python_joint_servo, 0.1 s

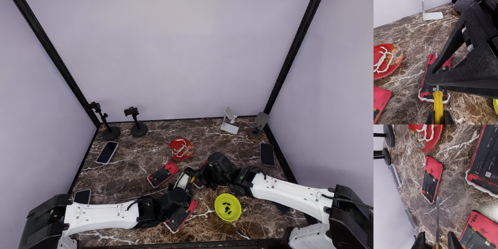R joints 52 85 54 -10 -4 85, 267 -74 147, 43 61 -66, -38 -54 -75, 24. L joints -73 104 64 6 -33 -19, 229 -40 142, 71 -51 -48, -58 -81 -1, 12. Camera -63 -41 826, 68 0 -73, -3 -100 -3
right.servo_j([0.910, 1.490, 0.944, -0.182, -0.078, 1.492])
right.gripper.move(0.024)
left.servo_j([-1.275, 1.821, 1.114, 0.105, -0.579, -0.329])
left.gripper.move(0.012)

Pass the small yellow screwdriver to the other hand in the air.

right.servo_j([0.881, 1.379, 0.951, -0.340, -0.098, 1.471])
left.gripper.move(0.000)
